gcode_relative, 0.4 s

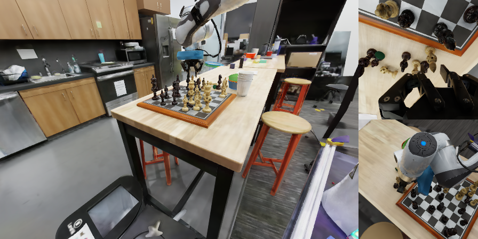R 756 -237 86, 14 -26 -96, 85 53 -2, 40. Camera 152 424 271, 65 -58 -49, -67 -74 -3

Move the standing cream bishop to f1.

G91 G1 X0.2 Y0.1 Z-4.8 A0.4 B0.0 C0.2 S40.0
